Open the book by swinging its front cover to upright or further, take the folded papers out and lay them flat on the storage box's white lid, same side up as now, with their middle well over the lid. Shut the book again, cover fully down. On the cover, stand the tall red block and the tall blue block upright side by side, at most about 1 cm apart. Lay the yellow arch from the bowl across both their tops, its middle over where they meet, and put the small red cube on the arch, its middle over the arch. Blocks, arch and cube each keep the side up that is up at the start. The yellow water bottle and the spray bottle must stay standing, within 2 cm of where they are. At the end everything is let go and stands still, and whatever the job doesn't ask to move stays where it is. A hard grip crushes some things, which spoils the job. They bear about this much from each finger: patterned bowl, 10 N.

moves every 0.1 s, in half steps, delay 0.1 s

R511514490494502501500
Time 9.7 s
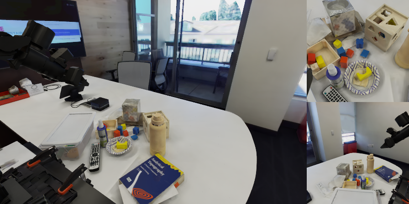C525 R426545394539564566586499449087

R521528480489502501500
R540550459482504505500
R553566445477506508500
R564580433470510511500
R569586428470510516500
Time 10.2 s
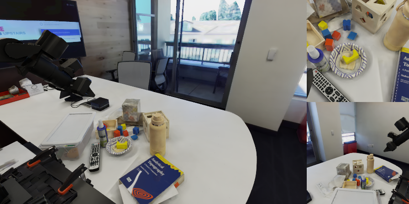C525 R437558383538576552584495446086

R571588425473510518492
R572588426475510522492
R571586425479510525491
R571584425483510527500
R572584426488508529491
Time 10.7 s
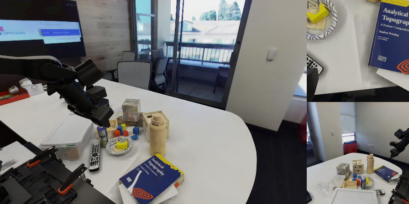C525 R453578366527590534580499440074

R570584427491508530500
R570584427494508532490
R570584427496508531500
R571586429501506531490
R569588430503506532500
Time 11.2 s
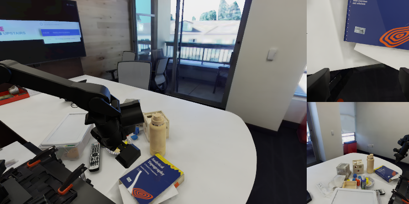C525 R470600347503596527574516434059

R567590434506506533491
R564592437508506532500
R555586449506506529500
R545582461504506525500
R528562481503504519500
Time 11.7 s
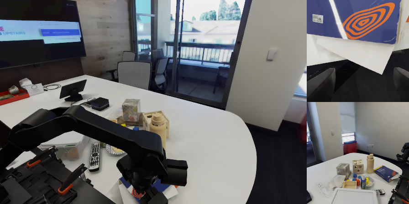C525 R486623332479592532563538432049

R516544492501502515500
R506520499499500507500
R503506501
hold
hold
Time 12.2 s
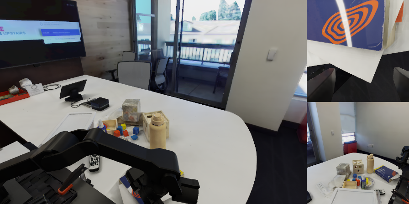C525 R489631331472590533558544432049

hold
hold
R500520504500500500493
R498542510500500500493
R496556513500498500487
R497558515
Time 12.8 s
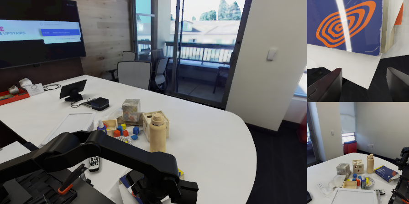C525 R489636331472590533559543432038

R500544513
R498532510500500500505
R496516509
R494506510
R494500510
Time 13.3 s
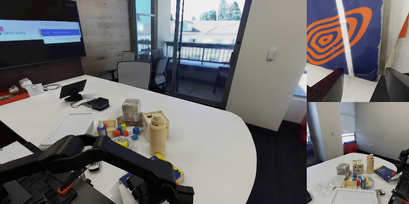C525 R487645334472590533559543432035

R493498508
R499488512498502501500
R506476512
R509462518496504502500
R508456520497506504500
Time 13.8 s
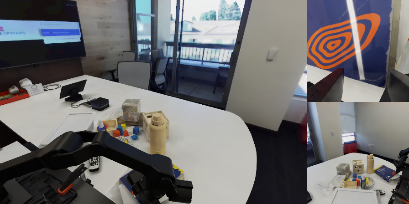C525 R488642336472590532558543431035

R504450525497506504500
R503446528495506503500
R495438534492506502495
R487432536490506498495
R476432544485504492500
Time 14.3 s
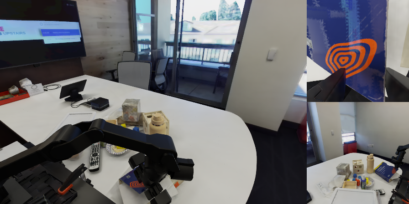C525 R488626343471592528553539425028

R467432553481500490500
R449436558479498486496
R434440564480496483500
R426454561482496482494
R423466560485496483500
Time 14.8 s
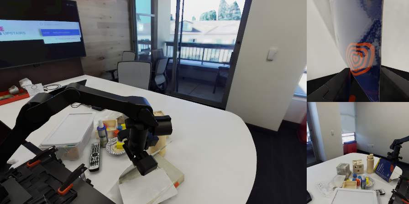C525 R478611356484598513558520421024

R430482552487494484500
R437494544489494488500
R449500536491496491500
R465494532495496487500
R472496524497496490500
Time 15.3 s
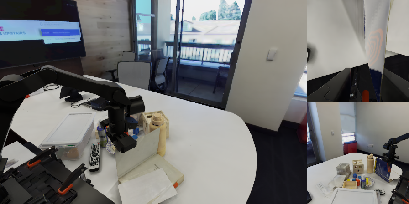C525 R462607368494600502563506423023

R476498519498496492500
R482498514497498495500
R484498513497498495500
R494500505
R500500500
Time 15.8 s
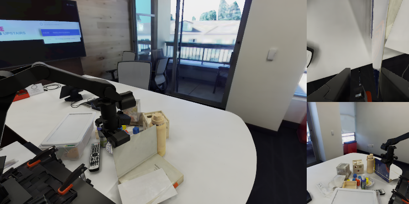C525 R457607372500600499566500425023

R504500495
R504500495
R507500492502500499513
R511500490502500499513
R507498492500500500506
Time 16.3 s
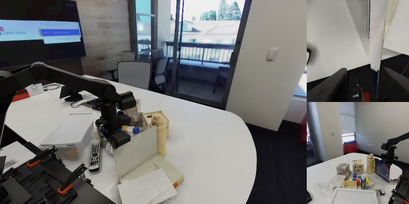C525 R458607370501600500565499424034

R504498498
hold
hold
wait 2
R489500510
R482498521
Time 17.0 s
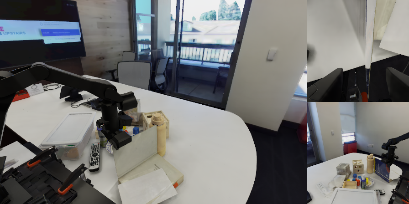C525 R459607370500600500565499424036

R481500519
R485500515
R489500510
R490502512
R495500507
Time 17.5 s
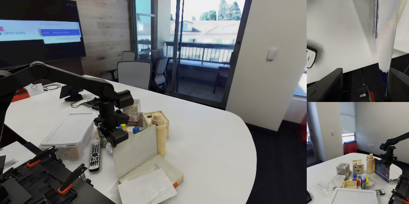C525 R455607374500600499566499424036

R496500502
hold
hold
R503500496
R505500493
R507500492
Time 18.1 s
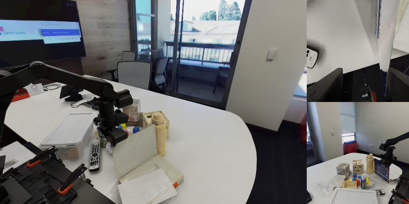C525 R455607374501600499565499424036

R507500492
R511496490
R511494487
R512472485
R510452486
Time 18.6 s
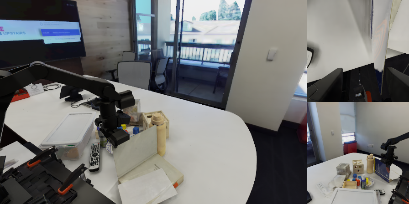C525 R457605371501600499565499424036

R522442468508498507505
R533448451515498512505
R551498424520504517518
R560546408522508520514
R561582405522510520518
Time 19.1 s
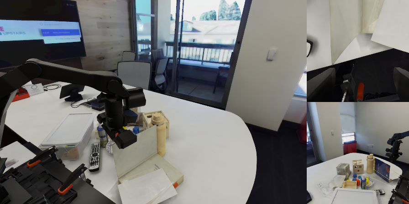C525 R466598359491599510564513424053

R558590411523510518509
R550598422524508515515
R545606427524508515507
R537602440520506512506
R525598453517504511500
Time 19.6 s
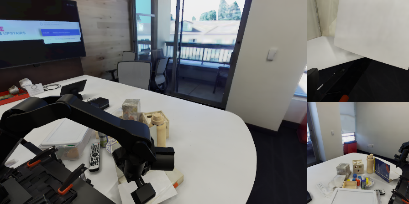C525 R478622338479593531553537424077

R513574473512502510500
R504552487508500507500
R501524497
R499508498
hold
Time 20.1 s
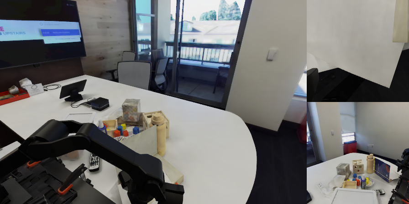C525 R480636333474589538550546427077

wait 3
R496516502500500500493
R494532501500500500493
R489546501501500502492
R488550504500500500494
R489544508
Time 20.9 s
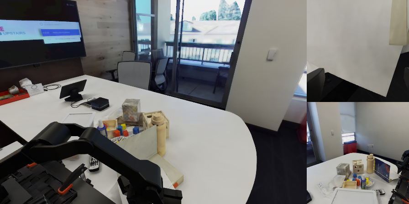C525 R479643333474588539549547427063

R489536510
R493528513
R490526512
R495516507501502502460
R497508504501502502460
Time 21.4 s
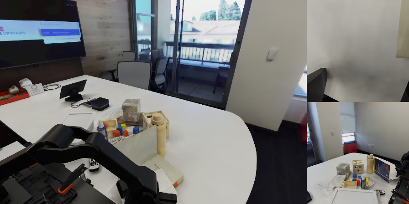C525 R477650335474588539550547427057

R500502500498500501460
R497504499498498501460
R499506498497500499460
R497506499497500499460
R497506499
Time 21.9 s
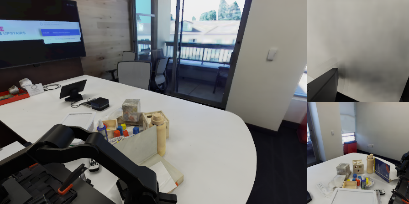C525 R477649336474588541549548427044

R497508499
R498506501
R498506501
R497506499
R497508499
R497508499
R497492499
R496476497
R496466497498500501460
R497464499499500503464
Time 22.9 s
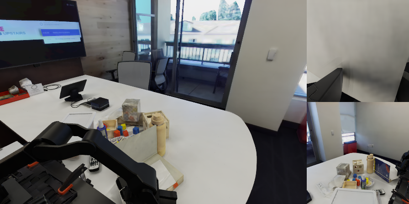C525 R477645336475588540549548427034

R496456500499500503470
R495450503498498501474
R494440505498500501478
R491436509498500501483
R486428516499500498486
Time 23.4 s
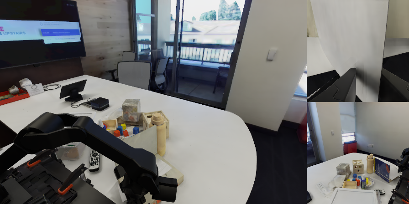C525 R476633337473588540549548427013

R481422524499500498489
R472416533498500501492
R465412541
R452404520490530498500
R441396499479562495500
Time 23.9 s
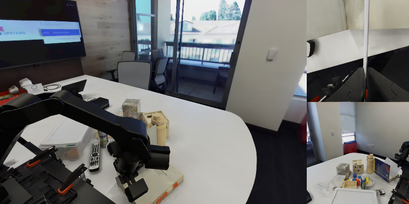C525 R470612344475589538548545425001

R435392491480576492500
R428394497485572492499
R417404514494562492499
R413408523497556490499
R406420540502542490499
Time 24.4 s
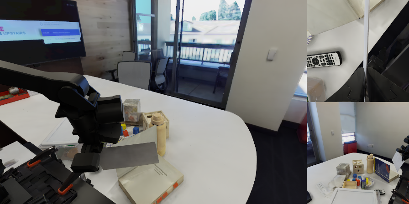C525 R452585345501595532499532405001

R402430551504532491499
R401442565508514494499
R399450571512502496499
R399462580514488497499
R400472586512480498499
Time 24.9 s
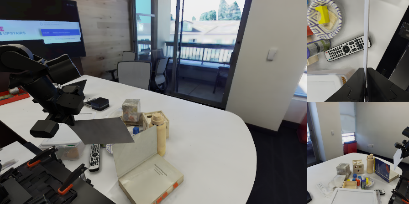C525 R428569360512592536487538408001

R403482591512472501499
R404488593512470501499
R405496595513470502499
R406502596511468503499
R410512596509472504499
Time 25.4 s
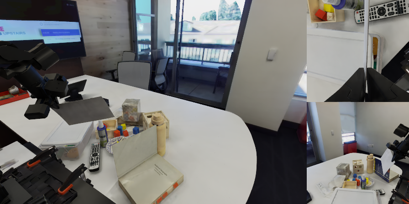C525 R401566385500588548511548413001

R410516601509472504499
R413522602507478505499
R417526600507480505499
R418534597506482503499
R419540596506484503499
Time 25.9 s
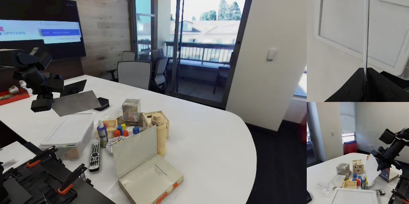C525 R381572408487585552525553419001

R422548597506486503499
R424552596505488506499
R426560592505490506499
R430566591507492505499
R439570577506496503499
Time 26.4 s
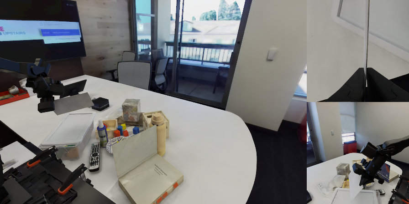C525 R363586432478581554532558425001

R448570565505498504499
R464554544505498504499
R477538530
R491518514
R496504505
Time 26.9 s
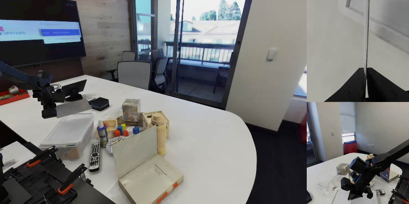C525 R353599444475579556532561428001

hold
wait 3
R502514499501502502509
R502528499
R503534489
R509530482
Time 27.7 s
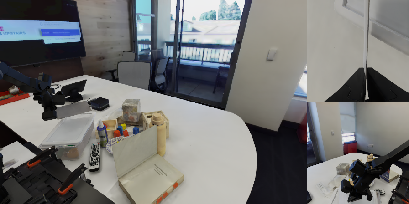C525 R353603444475578557531562428001

R511528474
R514532470
R513536468
R513540468497498499509
R514544470
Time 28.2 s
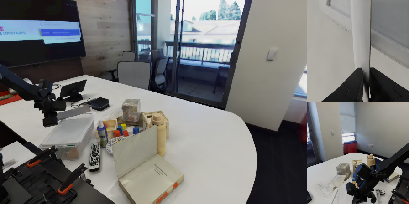C525 R355609438474577558531564429005

R512548471496500497509
R510550477
R510554477497500499509
R509550482497500499514
R508546485497500499512
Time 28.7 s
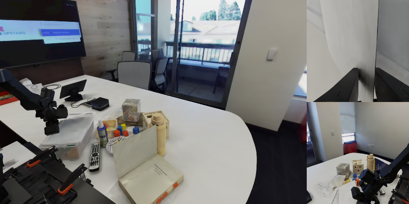C525 R358619433474578558531563429014

R503528489497500499505
R499508498
hold
R500500500
R500500500
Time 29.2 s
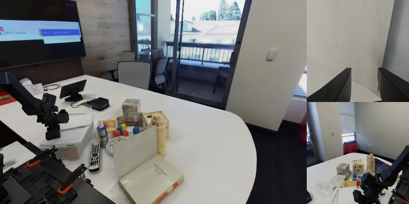C525 R359624431475579556531562428022

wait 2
R505496488500500500511
R510494477500500500510
R511482474499500498512
R511470478499500498505
R511440483500500500509
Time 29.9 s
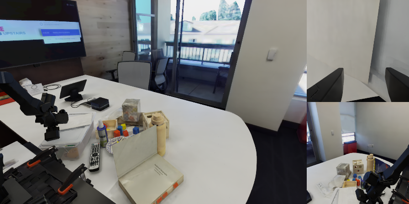C525 R360621427475579556531561428037

R511420483498502501500
R543410471492504493500
R577418453485504485500
R608434439483500475500
R617444435481496472500
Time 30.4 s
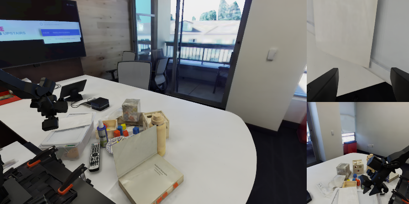C525 R371602419481584551534555423043

R622456432479494473500
R623460429477492474500
R625466428476492476500
R624468426474492480500
R624472426471490483495
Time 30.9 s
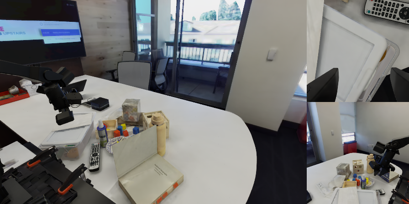C525 R402591402498594534548531418043

R624476426471490488495
R626480425471488492500
R626484425473488496500
R627490427475488500500
R625494428475486504500
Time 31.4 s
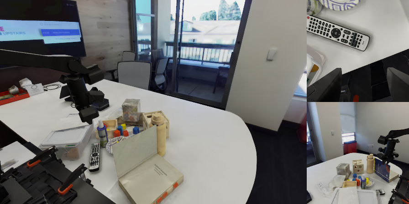C525 R434585384503599512558508419038

R612504435480486506500
R602514440484488504500
R570526461494494501500
R541530479
R514520493
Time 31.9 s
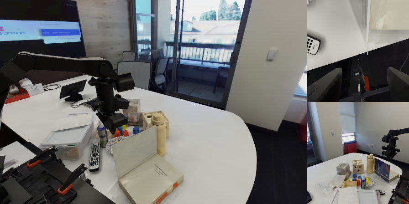C525 R458588370500600500564500424038

R505506497
hold
hold
R500522500
R500542500
R502550499
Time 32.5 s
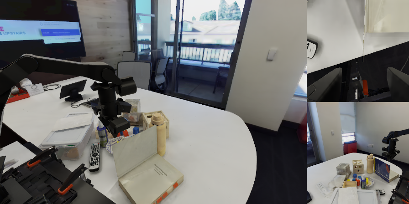C525 R459592370500600500564500423038

R502546499
R502538499
R501532497
R502526499
R500524500
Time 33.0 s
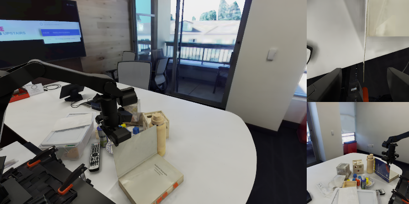C525 R459603369500600500564500423038

R500522500
R502522499
R512516489502502504488
R523510484502504508488
R538506473505506513493
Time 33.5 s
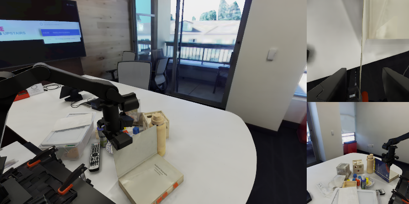C525 R462607368498600501563502422022

R545508465506506515500
R555516453511506517500
R561522448512506519500
R570538443516504519505
R573548442519502519505
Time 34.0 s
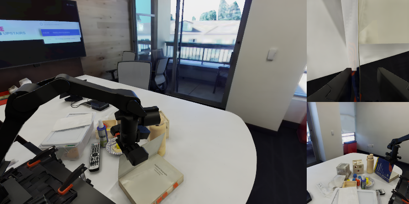C525 R474611358485598510558517420022

R561558444522502520505
R550560445523502518500
R531562452521500514500
R525562458519500510500
R514560466516498505500
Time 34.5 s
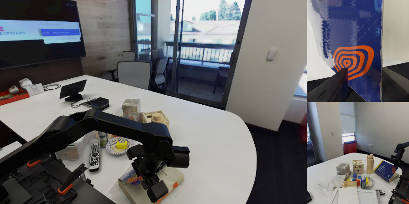C525 R487626344471592528552539424027

R509558470513496502500
R500552473509494500505
R497546477508494498505
R491538482506496499500
R493534486504496500500
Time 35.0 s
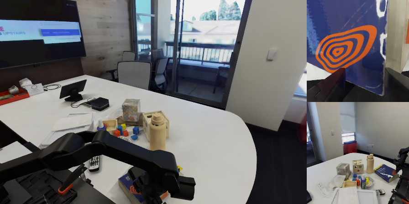C525 R488639337469588535555547431032

R492526489504496498500
R493522490
R501514488
R511506483
R510478488
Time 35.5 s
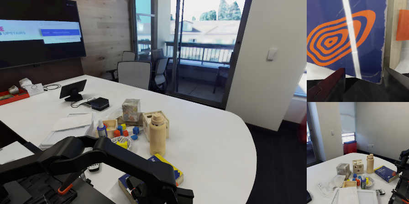C525 R487644334470588537556548433032

R503456494
R499450498
R502452499
R500474500
R499492498
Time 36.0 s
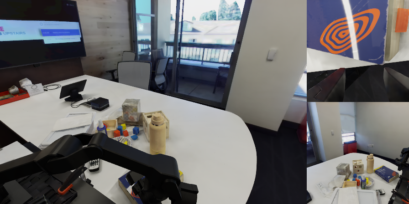C525 R488635333469588537556548433032

hold
hold
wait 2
R497484511497500495500
R493470522492500489500
R484462556485500481500
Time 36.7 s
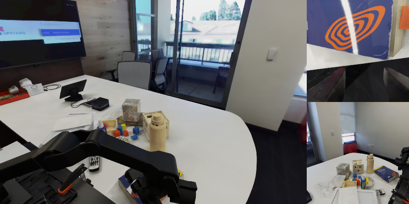C525 R487632334471589536557546432032

R475460581480500479500
R465468606479500477506
R460472618481500476506
R457480621484500474507
R459484625489500474500
